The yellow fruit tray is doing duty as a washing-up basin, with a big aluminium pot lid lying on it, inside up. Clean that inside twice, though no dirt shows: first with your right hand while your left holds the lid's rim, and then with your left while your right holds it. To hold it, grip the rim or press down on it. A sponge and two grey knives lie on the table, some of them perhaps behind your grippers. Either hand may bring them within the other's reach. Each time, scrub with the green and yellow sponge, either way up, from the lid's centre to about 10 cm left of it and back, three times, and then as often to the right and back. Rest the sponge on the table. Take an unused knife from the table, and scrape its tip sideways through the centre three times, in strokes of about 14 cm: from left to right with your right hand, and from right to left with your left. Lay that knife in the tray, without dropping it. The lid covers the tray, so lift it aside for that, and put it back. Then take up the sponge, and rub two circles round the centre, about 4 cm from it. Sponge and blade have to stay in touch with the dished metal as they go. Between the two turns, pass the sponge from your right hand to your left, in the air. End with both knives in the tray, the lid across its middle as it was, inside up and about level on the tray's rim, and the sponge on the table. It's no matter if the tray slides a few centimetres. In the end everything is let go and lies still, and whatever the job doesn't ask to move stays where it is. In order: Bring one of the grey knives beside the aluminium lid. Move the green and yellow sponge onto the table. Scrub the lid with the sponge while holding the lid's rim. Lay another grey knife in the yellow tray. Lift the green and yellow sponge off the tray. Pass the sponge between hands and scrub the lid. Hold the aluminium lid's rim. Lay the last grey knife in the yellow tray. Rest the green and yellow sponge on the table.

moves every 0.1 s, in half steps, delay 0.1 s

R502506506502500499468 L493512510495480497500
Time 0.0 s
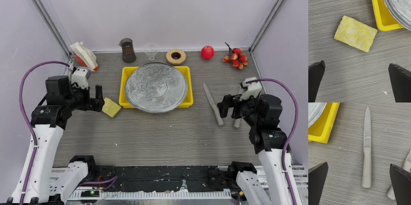C560 R566664346480540589598502521085 L427661349518563575598496480084

R503514512502502499468 L485524519488460493500
R505530517501502498476 L484544532478438489500
R507538525 L485558542473426487500
R508540529505502496500 L487566549471420485500
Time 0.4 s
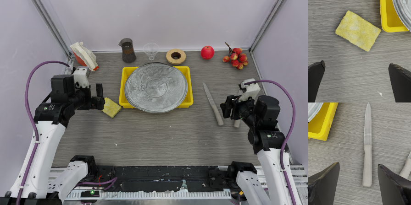C560 R567669346480542588598503521053 L427667351505571570600493500084

R509542533505504496500 L487560551475418486500
R509538533507504496500 L488550553478416488500
R510534535509504493500 L493534556482418488500
R510530535509502495500 L495536555480418489500
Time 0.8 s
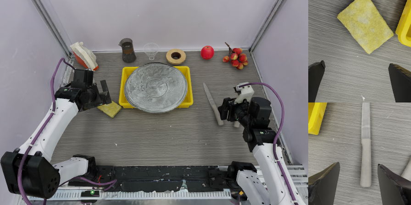C560 R568680349482547586598503519053 L426681357486584552593492537084

R508532537509502495500 L494546545474420489500
R505536534507500496500 L494552539471422492500
R507540531507502494500 L494550539471426492500
R505534526505500495500 L492538538478440496500
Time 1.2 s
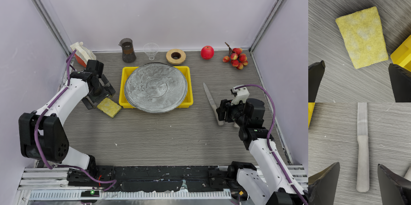C560 R569690351483551585598503518053 L427691365476592530574497568084

R503526520505500495500 L490528532483456499500
R501506518507498496500 L486508516490470501500
R499492517510498497500 L485494506497482503500
R498484515510498497500 L487488499499488502500
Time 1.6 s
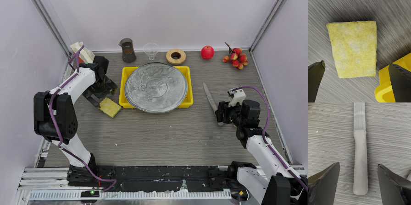C560 R570695352484553583599503517053 L427696370474595520561501579084

R497486513510498497500 L489486497499494504500
R499488511508498498500 L489486499499494504500
R497488511508498498500 L489486499499496504500
R498490509506498498500 L490488501
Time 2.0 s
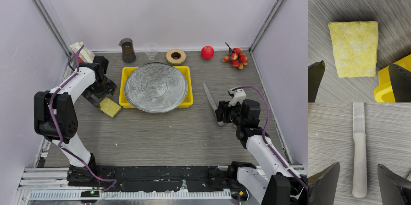C560 R570694353484551585599502517053 L427695369473595519560501580084

R497494505 L492492500
L494496500
hold
hold
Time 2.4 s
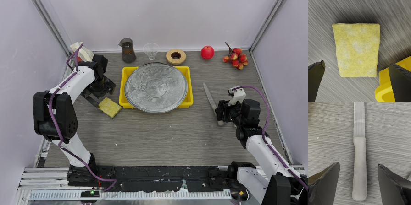C560 R569693354484549585598501518053 L426694369472594518559502581084

hold
hold
R502508514504504499500 L503518512504500499500
R501514527508506500500 L504534522510498497500
R499530540508506500500 L503556520508498498500
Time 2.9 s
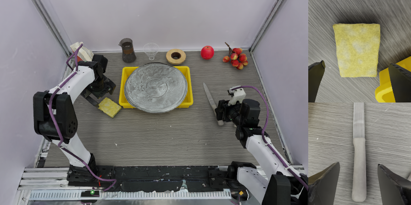C560 R569694355484549586598500518053 L426694370472594519559501581084

R495536549511504501500 L503578512
R495536549509504502500 L501584502
R494534545509504504500 L502576499500500500500
R495524535511504503500 L501564498500500500500
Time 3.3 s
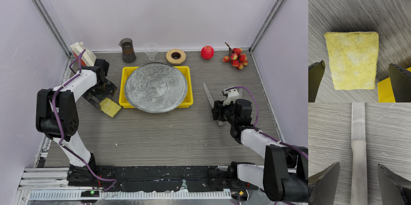C560 R568705360485552584598500518053 L426703371472594519558501581084

R497520528511504503500 L500560494498500501500
R498524515507504502500 L500548492
R498528509501504504500 L499536490
R499532496495504504500 L502528491
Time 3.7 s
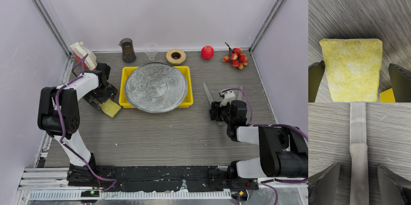C560 R568710362485550585598499518053 L426708370471594519558501581084

R500542477485504504500 L502524493
R500558456474504503500 L502522493
R501572437463504502500 L502522491
R502572439463504502460 L502520491
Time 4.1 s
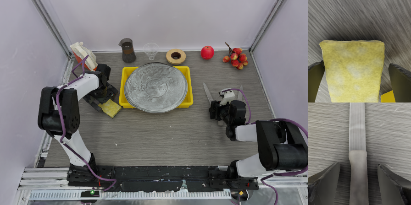C560 R567710364486548587599499517053 L425709370471594519558501581084

R502572439463502502460 L501512496
R504570441465502501460 L502504499
R504570441465504501477
R504570441465504501477
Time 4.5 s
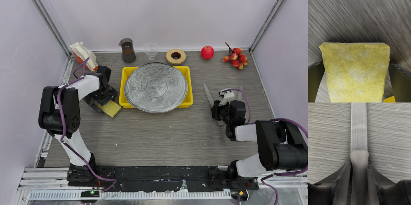C560 R567710363485548587599500517024 L425711370471594519558502581084

R504570441465502501477
R504570441465504500490
R504570441465504500490
R504570441463502502490
R504570441463504502490
R504570441463504502490
R502570439463502502490
R504570441465504500490
R504570441465502500490
R504570441463504500490 L499482490496500499500
R504570441463504502490 L499466482492500500500
R506570440463504502490 L492446492496502499500
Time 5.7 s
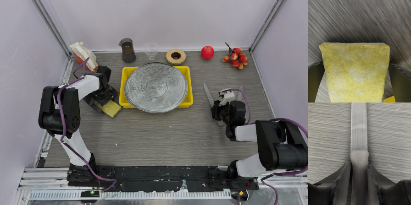C560 R567710363485548587599500517024 L425711368471594516558504581084

R506570440465504500490 L487424514502504499500
R504570441465502500490 L484448540512504497500
R504570441463504500490 L482482553518504497500
R504570441463504502490 L488516530510504497500
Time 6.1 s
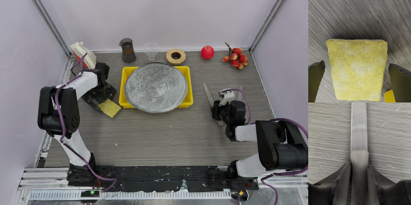C560 R567710363485548587599500517024 L423706370471594516558504582084

R504570441463504502490 L497536513504504499500
R506570440463504500490 L502534501
R506570440465502500490 L504526499
R504570441465502500490 L504508507
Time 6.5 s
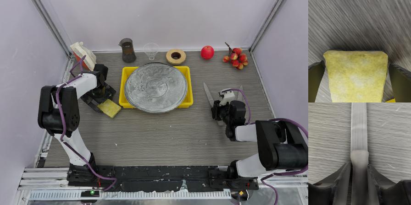C560 R567710363485548587599500517024 L422711370471594516557504582084

R504570441463504502490 L503500512
R504570441463504502490 L502500508
R504570441463504502490 L502500508
R504570441465504500490 L504500505
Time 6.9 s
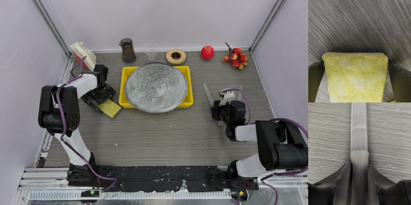C560 R567710363485548587599500517024 L422711371471594518558503582084

R506570440465502500490 L503500503
R506570440465502500490
R504570441463504500490
R504570441463504502490
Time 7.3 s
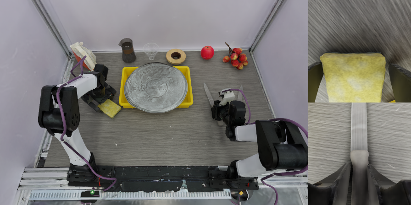C560 R567710363485548587599500517024 L423711372471594519559502581084

R504570441463504502490
R505512465476500503490 L500500500500500500460
R506452490489498505490 L500500500500500500460
R504420484485498506490 L500500500500500500460
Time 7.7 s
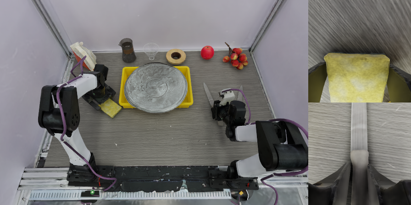C560 R567708361485551585599501517024 L423711372471594519559502581065

R502390485485500506490 L500500500500500500460
R504362499495504504490 L500500500500500500460
R504356501499508502490 L500500500500500500460
R472380518498506501490 L491498498
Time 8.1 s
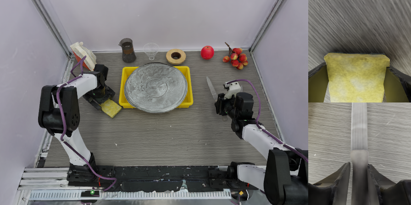C560 R568687364486548587599500516024 L423711372471594519559502581065

R441402535496506501490 L484494494498502501490
R392436551495500504490 L473486491
R370458561497498503490 L461480486
R361474562497498503490 L456458475496502499490
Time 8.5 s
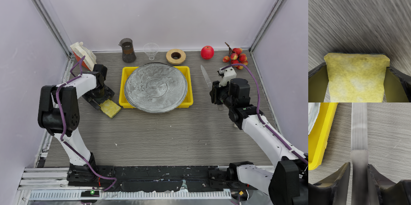C560 R552678370481549585597499523024 L421711371472594518560503580065

R361476560499500502490 L454436463492502500490
R357464554503502503490 L459404464496508499490
R353458547505504505490 L465382470499514498490
R349462532506504507490 L462374477504534499490
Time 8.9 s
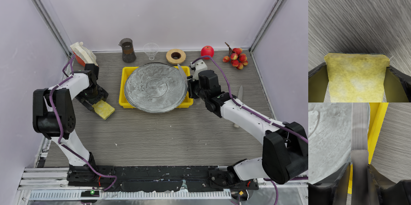C560 R526679377475552581595498531024 L414703367473595515561506579065

R348468520504504505490 L460380476506552498490
R349476509504504505490 L459402464504564499490
R350478505501504504490 L462420461501568498490
R351480496503504503490 L464432462501570498490
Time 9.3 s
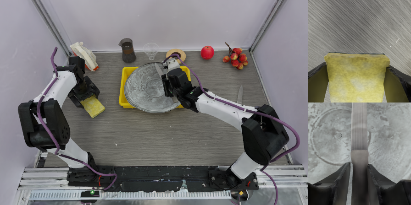C560 R499679377470552580593498537024 L407690363478595523577502563065

R354478489501504504490 L468440461501570498490
R357480472501504504490 L468444461502568499490
R360480458501504504490 L469442463504564499490
R365482447501504502490 L473446472506550498490
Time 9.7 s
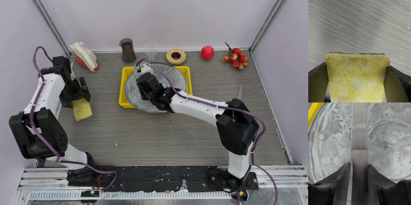C560 R472680372465552578591498542024 L401684358486595527592502538065

R367484442500504500490 L478452481506534500490
R362480443503504503490 L490458493508522500490
R358478446504504507490 L498464499508514500490
R377506453504504507490 L501466502508508500490
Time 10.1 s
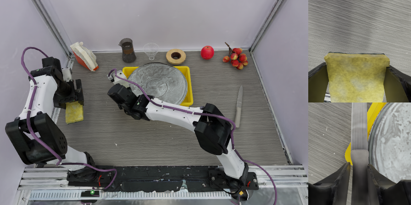C560 R443680360459550576588499548024 L398682355491596528597502525065

R397536458501502504490 L501468504510504499490
R441568481502506506490 L499468504510502499490
R469584502502508508490 L499468504510500499490
R494586516505510509490 L499470504508500500490
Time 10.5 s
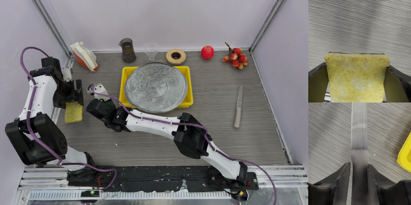C560 R431694352457551574586499551024 L398679355491595530597501524065

R504584522505512509490 L501480504506500500490
R504568522504512507490 L502494499
R504556522504510507490 L501504498
R505532519504510507490 L501506498
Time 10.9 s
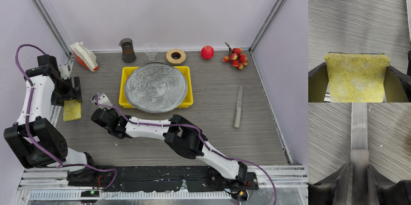C560 R432707352458552574586498551024 L398677355491594533597501524065

R507518519504510505490 L501506498
R505502519504510505490 L500506500
R507500519502510506490 L500506500
R509498516501510504490 L500506500
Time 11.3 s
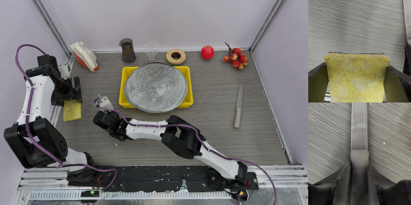C560 R432709352458551575586498550024 L398677355491594533597501524064

R509498516501510504490 L500506500
R509498516501508504529 L500506500
R509498516501508504529 L500506500
R509498516501508502527 L500506500
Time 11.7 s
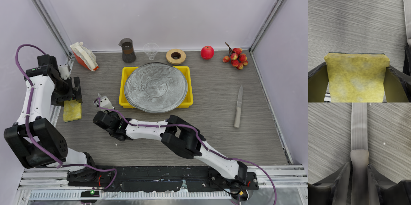C560 R431709353458550575587499549050 L398677355491594533597501524064

R510502514500506500500 L500506500
R511504509 L500506500
R508504506 L500506500
R504504501 L500506500
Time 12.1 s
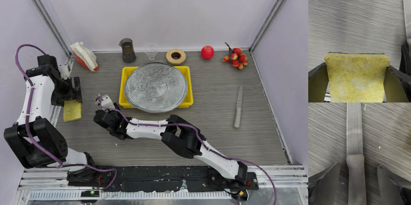C560 R432708355459549577589500546052 L398677355491594533597501524064

R501504496 L500506500
R501504496 L500504500
R501504496
R501504496
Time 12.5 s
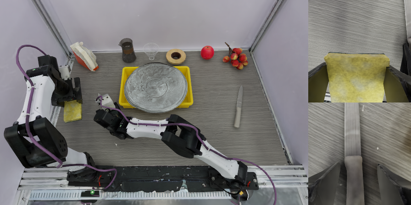C560 R433708355460549577589500546052 L398678355491594532597501524064

R501504496
R501504496
R501504496
R501504496
R499502496
hold
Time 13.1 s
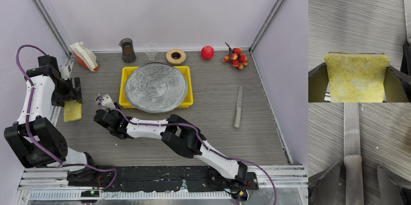C560 R433709355460550577589500546052 L398678355491594532597501524064

hold
hold
hold
R505482496499500496500
R511464495498500492500
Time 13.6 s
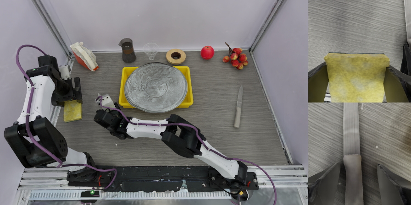C560 R433709355460550577589499546052 L398678355491594532597501524064

R513424494497500490500
R510380497498500492500
R507332502501500502500
R500288506507502517500
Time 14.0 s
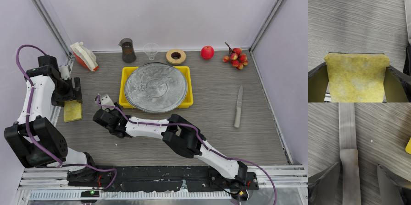C560 R435707354465556575588493547052 L398678355491594532597501524064

R542294501506504523533
R584310495505508524533
R634358488501510518523 L526500495500494500490
R656402492498512515500 L552502492500486500490
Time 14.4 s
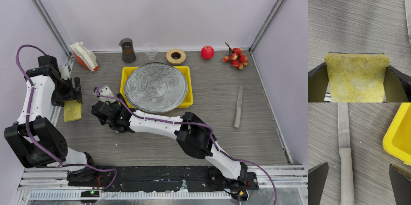C560 R446686351464555576589495545084 L398678355491594532597501524064

R662438494496514514500 L595502484500482500490
R656454494495512512500 L627494479504480499490
R647452490496510514500 L641488477506480500490
R642446487499510517500 L644488474506478498490
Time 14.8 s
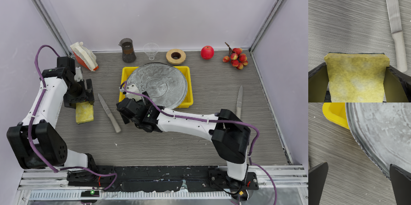C560 R475685349473560575592493539084 L417680354491595531597501525064

R643444485499508517500 L639494469502478499490
R647450484498508515500 L638500466500478500490
R647458484497506511500 L633502465498478501490
R650468481494504508500 L634502467497478503490
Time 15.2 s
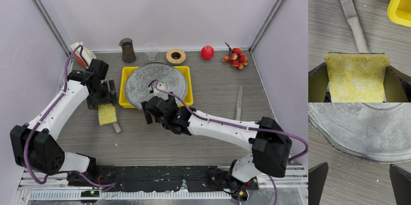C560 R500680346476561576595497532084 L442680349492594533597500525064

R653478476492502502500 L632498475499478502490
R655486469489500499500 L634490481501480502490
R652490466489496499500 L633488479503480503490
R650494464489494497500 L631490478501482504490
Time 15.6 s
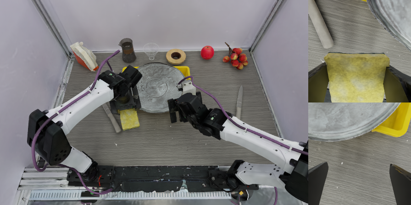C560 R526677344480563575597500526084 L466681346491595531596500527064

R646496463489490499500 L630492476500482506490
R639496463489486499500 L624492476500484506490
R638494467492488500500 L622492476500484508490
R638492472494490500500 L619492473500486508490
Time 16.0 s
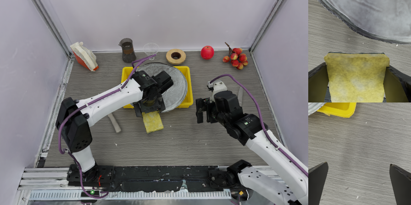C560 R553675341486565574598500519084 L491682342490595531596500529064

R614494478496496499500 L626500477502488506490
R587496484498500501500 L632510482503490503490
R535494490501492502500 L607538489503492503490
R501488496505486503500 L581560494503494503490
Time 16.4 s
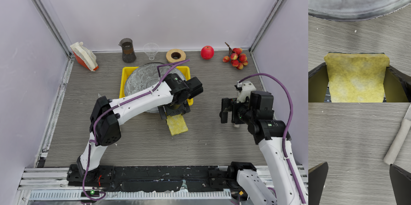C560 R573676339493568573600500510084 L517685340493594533595496530064

R487486499505486503500 L541582497502494506490
R486484502507488502500 L530586504505494503490
R488484503507490502500 L521578509506496498490
R490484503507492502500 L510574506504496501490
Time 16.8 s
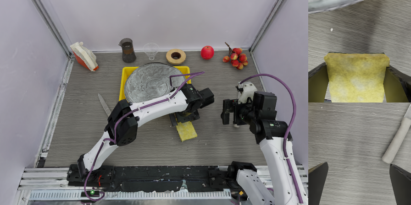C560 R572676338490569572599500513084 L522699339490595531595500531064

R493484504507494502500 L501564504503498503490
R495484504507496502500 L499554502
R499488504 L492542500504498505490
R501490504 L489532499502498508490
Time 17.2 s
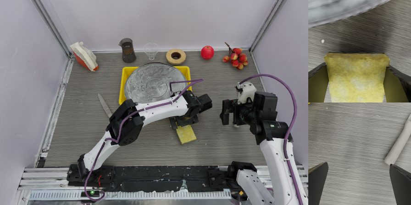C560 R571675338487567573599501517084 L522709339490595531595500532064

R501492504 L492518500502498506490
R501492504 L492510500502498506490
R501494504 L489506499502500506521
R501494504 L489504499502500506521
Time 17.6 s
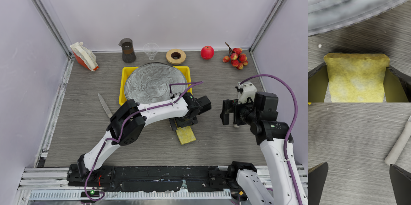C560 R571675338487567573599501517084 L523710339490595531595500532065

R501494504 L487504497502500508520
R501494504 L487504497502500508500
R501496504 L487504497502500508500
L488504495500500506500
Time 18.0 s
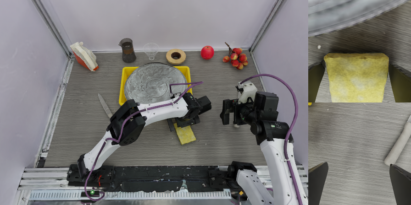C560 R571674338487567573599501517084 L522710339489594532595500532084

L491504496
L493502496
L493502498
L496502499
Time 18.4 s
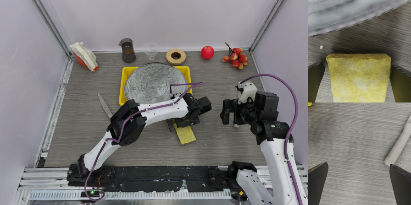C560 R571674339487566574599501517084 L522711339488594532595501532084

hold
hold
hold
hold
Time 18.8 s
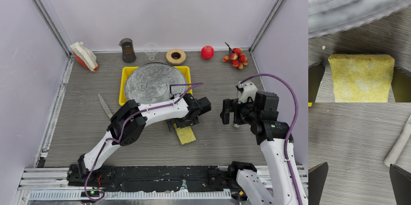C560 R571674339487566574599501517084 L521711339487594532595502532084

hold
L491474496499500504500
L481450491496500509500
L493408496499500502482
L512372507504500493482
L503358512510498483487
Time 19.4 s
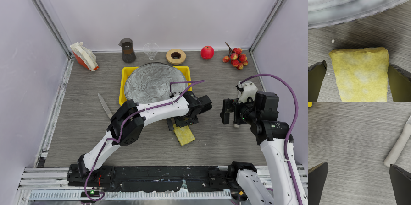C560 R571674339487566574599501517084 L521702339486594531595504532067

L482358511514496477500
L464386512522492467500
L465394522532490450500
L463408531539488439500
